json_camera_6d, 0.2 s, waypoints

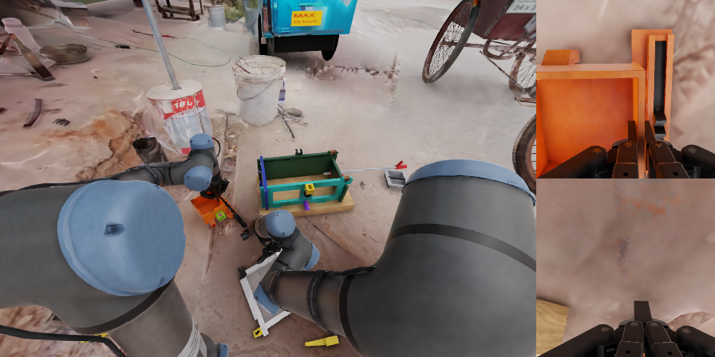R -78 215 789, -38 30 87, -75 46 -48, 0. L -225 91 843, -2 69 72, 75 -47 47, 7. Camera 750, -3 -66 -75
{"right": {"position": [-0.078, 0.215, 0.789], "rotation": [0.545, 0.837, -0.054, -0.748, 0.456, -0.482], "gripper": 0.000}, "left": {"position": [-0.225, 0.091, 0.843], "rotation": [-0.662, -0.548, 0.511, 0.749, -0.470, 0.467], "gripper": 0.007}}

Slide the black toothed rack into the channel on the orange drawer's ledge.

{"right": {"position": [-0.085, 0.209, 0.794], "rotation": [0.545, 0.836, -0.055, -0.748, 0.456, -0.481], "gripper": 0.001}, "left": {"position": [-0.225, 0.091, 0.843], "rotation": [-0.662, -0.547, 0.512, 0.750, -0.469, 0.467], "gripper": 0.000}}
